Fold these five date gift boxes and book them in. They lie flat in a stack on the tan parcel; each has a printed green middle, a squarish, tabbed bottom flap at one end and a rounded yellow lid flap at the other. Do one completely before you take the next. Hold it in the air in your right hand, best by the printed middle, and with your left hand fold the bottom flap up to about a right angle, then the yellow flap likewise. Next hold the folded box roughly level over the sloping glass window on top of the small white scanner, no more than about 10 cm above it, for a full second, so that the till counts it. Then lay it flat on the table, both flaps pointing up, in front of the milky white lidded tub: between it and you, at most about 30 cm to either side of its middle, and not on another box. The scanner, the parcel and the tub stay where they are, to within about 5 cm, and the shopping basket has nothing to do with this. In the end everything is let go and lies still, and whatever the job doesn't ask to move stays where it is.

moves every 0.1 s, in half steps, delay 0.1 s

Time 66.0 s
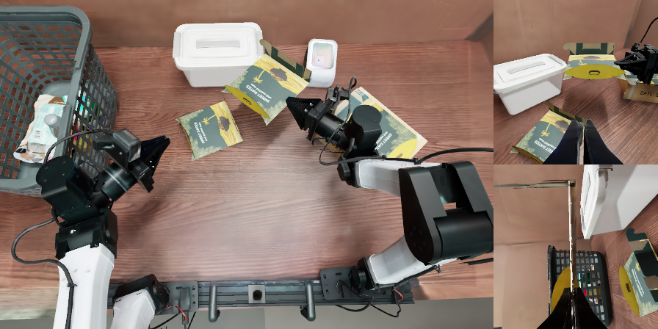C570 R524652347427508567503600492001 L457632310562516577578495438000

R552478561508562499499 L487486499508494503500
R554482560506564499499 L488486498505496502500
R557488563506564499499 L490488498505496502500
R560492566507564501499 L490486498505496502500
R563496571507564501499 L493488499505498502500
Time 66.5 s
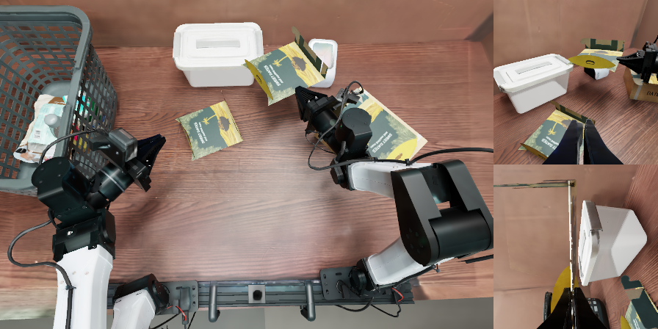C570 R532655356454510588504599490001 L456632310560516578580497439000

R563488576507564501499 L496492500
R563480577510564502499 L497496499
R565480577512564502499
R565490572510562502499
R560490566508558503499
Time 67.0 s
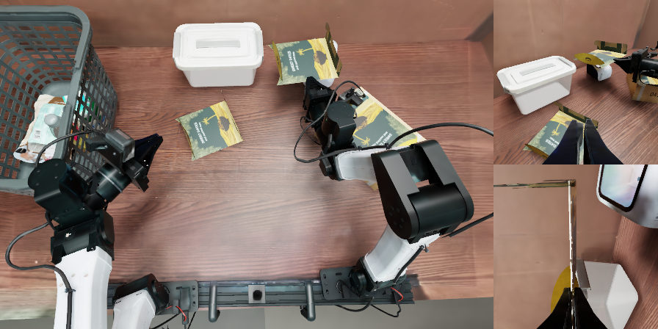C570 R540660367484512598503599489001 L455631310559515579580498440000

R547482550510546502499
R541478541510542502499
R535478537508536503499
R530480535508534503499
R527478532508528503499
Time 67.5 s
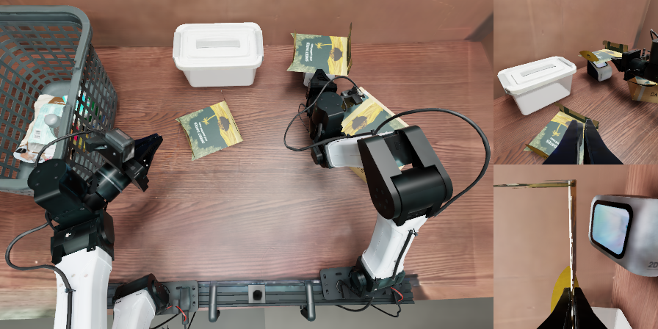C570 R549663376511512599502599488001 L455631310559515579580499440000

R521478528508524503499
R515476520510518502499
R512476519510518502499
R511478521508518503499
R512476523510518504499
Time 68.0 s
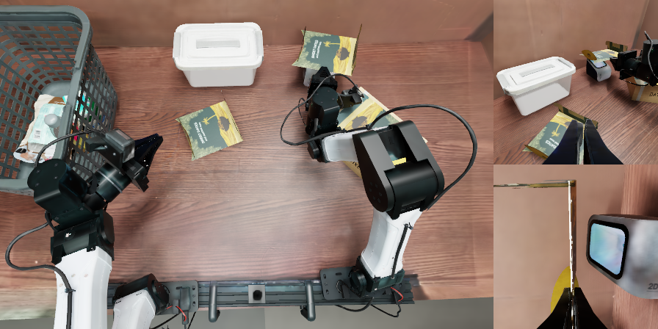C570 R552664379520512597501599487001 L455631310560515579580498440000

R512476523510518504499
R510478518508514503499
R505474513508510503499
R503472512508508503499
R500472511508506503499
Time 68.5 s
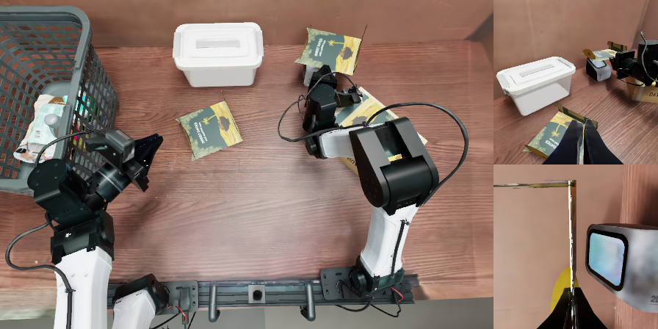C570 R553665380525512596501599488001 L455631310560515579580498440000

R498470512510506502499
R498470512510504504499
R499476509508504503499
R500486504
R499492503
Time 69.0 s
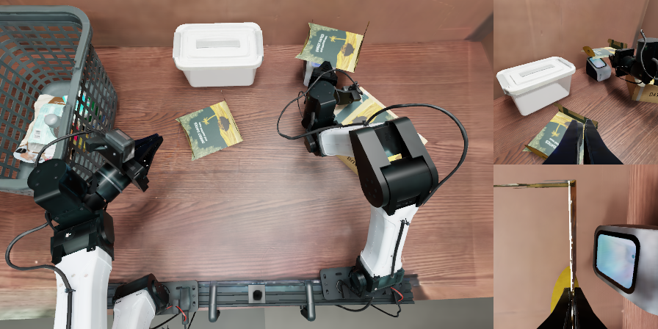C570 R553662381527509596499600490001 L455631310560515579580498440000

R498496501
hold
hold
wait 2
R484498487500494500499
R468494477502490499499
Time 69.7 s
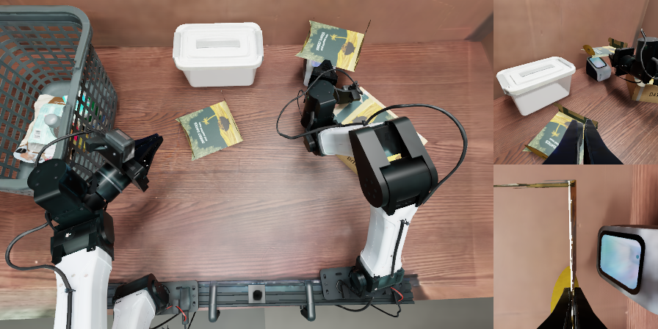C570 R553661381528508596499600492001 L455631310560515579580498440000

R450494458502486499499
R441496443499482498499
R440488436501482497499
R440468436506482498499
R443464437506482498499
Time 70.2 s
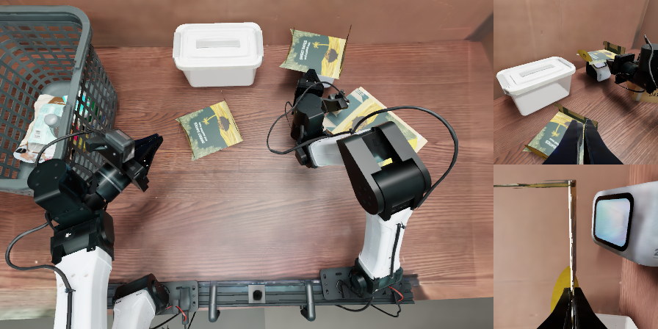C570 R541662374518507598499600493001 L455631310560515579580498440000

R442470435504482498499
R445474437503482497499
R447474436503482497499
R448476435503482497499
R447478436503480497499
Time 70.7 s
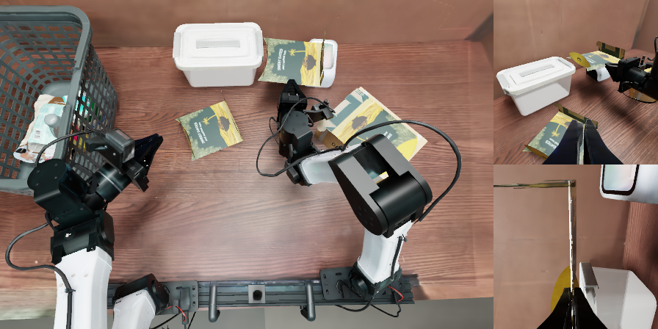C570 R526659363504505600499600495001 L455631310560515579580498440000

R447480436503480497499
R447484436501480497499
R446486434500478496499
R446486434498476496499
R447488436498476496499
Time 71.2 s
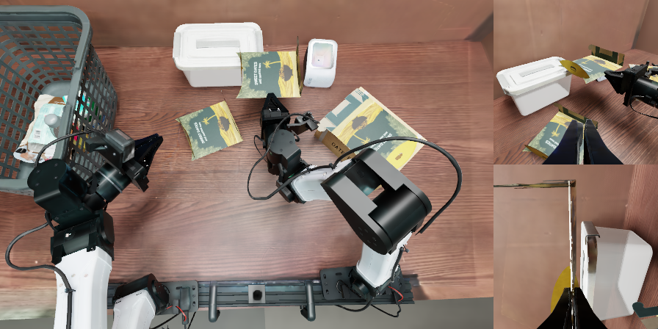C570 R512658352489504599500600496001 L455631310560515579580498440000

R445490437497474497499
R444498435494472496499
R443502433492470497499
R441504434490468498499
R441506434490466498499
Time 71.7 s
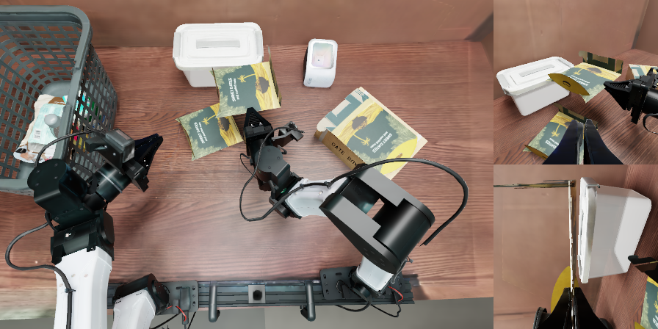C570 R497657340472508596502600493001 L455631310560515579580498440000

R441508434490464496499
R441510432488464497499
R440510430487462495499
R440508430488462497499
R441504432490462496499
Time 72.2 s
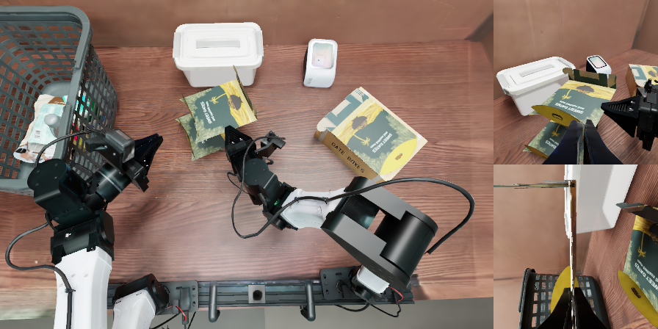C570 R485661329455516588508599486001 L455631310560515579580498440000

R439504433490464496499
R436500432490464498499
R433490435491464499499
R430484438494462501499
R428484439494462501499
